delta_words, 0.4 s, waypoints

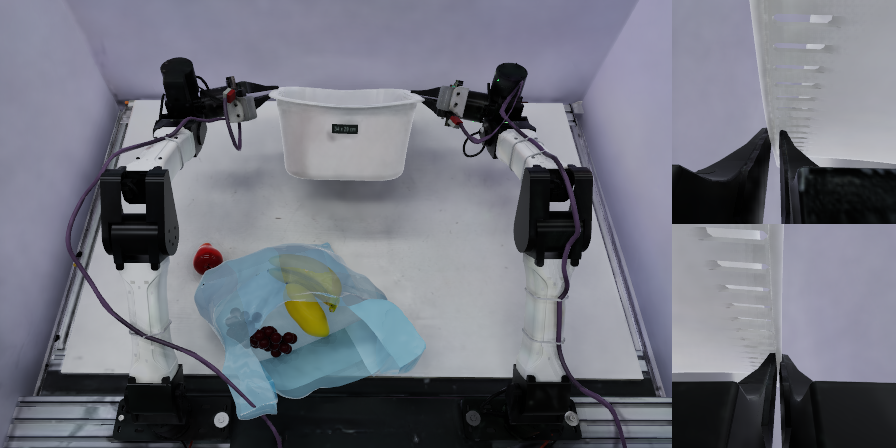R 160 776 775, -95 4 29, 17 -75 64, 4. L -133 757 767, 95 4 29, 17 74 -65, 5. Camera 974, -1 86 51, 100 1 0

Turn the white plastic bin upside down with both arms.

R left 15 up 35 near 23 tipnear 19 ccw 6 tipleft 6 close 4 L right 10 up 24 near 21 tipnear 18 cw 4 tipright 7 close 5
